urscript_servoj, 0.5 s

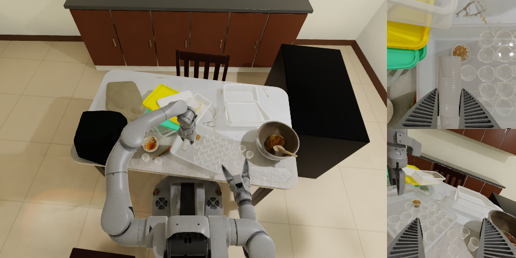R joints -156 -5 8 -168 -12 -25 8, 371 -247 212, 94 4 -33, 15 -94 32, 119. L joints -17 10 115 -63 -158 59 48, 555 2 116, 13 -2 -99, -42 -91 -4, 42. Camera -97 4 1322, 52 -3 -85, -1 -100 3
servoj([-2.7233, -0.0909, 0.1403, -2.9363, -0.2081, -0.4414, 0.1315]) # right
rq_move(2) # right
servoj([-0.2897, 0.1717, 1.9997, -1.1016, -2.7578, 1.0226, 0.8456]) # left
rq_move(166) # left

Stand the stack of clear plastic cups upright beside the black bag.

servoj([-0.3908, 0.8266, 2.0418, -1.9255, -2.3998, 0.5545, 0.7013]) # left
rq_move(172) # left
